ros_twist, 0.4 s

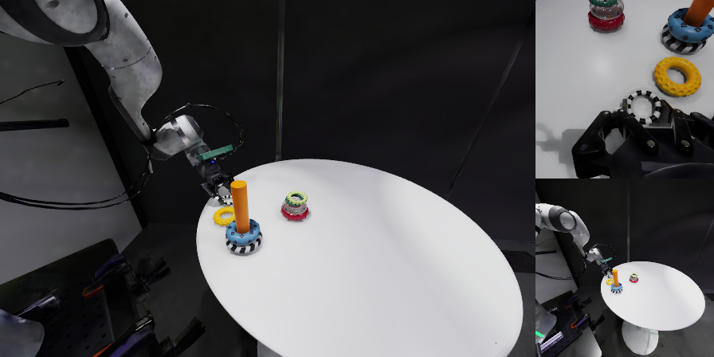R 557 122 14, 11 -67 -73, -98 -18 2, 59. Camera 255 -416 428, 60 64 -48, 72 -69 -2

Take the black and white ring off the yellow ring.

twist: {linear: {x: 0.000, y: 0.000, z: 0.001}, angular: {x: 0.01, y: 0.00, z: 0.01}}
gripper: {position: 0.049}
